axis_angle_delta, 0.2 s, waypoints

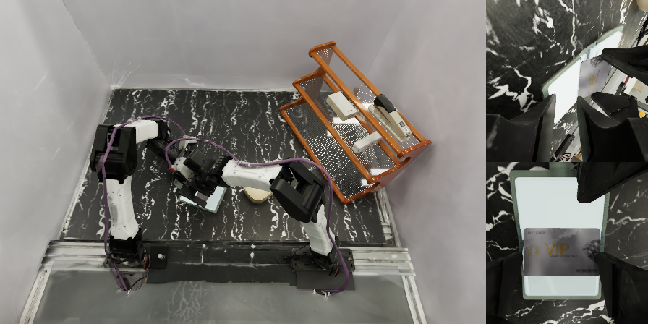R 225 103 34, 18 47 -87, 94 -35 1, 85. L 280 161 23, -28 -72 -63, -20 -60 77, 22. Camera -179 -40 931, 51 0 -86, 1 -100 1

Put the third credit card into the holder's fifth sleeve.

right position: -0.1 0.1 -0.3; rotation: -0.84 -0.51 0.21 0.6; gripper: 8.1
left position: 0.1 0.1 -0.2; rotation: 0.75 -0.52 -0.41 0.9; gripper: 2.2
